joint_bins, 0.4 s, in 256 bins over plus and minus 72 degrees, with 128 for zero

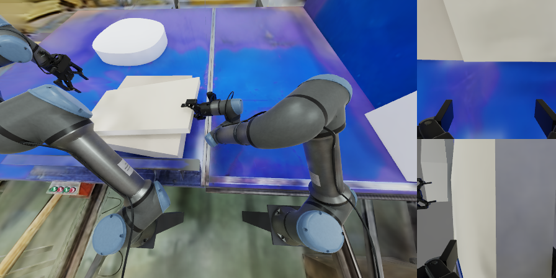R joints -47 -133 -102 32 124 73, 570 143 157, 22 92 -33, -5 -33 -94, 87. L joints -45 -134 -42 -96 78 142, 705 724 241, 12 -18 -98, -97 17 -15, 87. Camera 70 1 749, 47 2 -88, -1 -100 -3

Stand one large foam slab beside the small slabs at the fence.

133 146 128 112 113 131 206 128 128 128 128 128 128 255
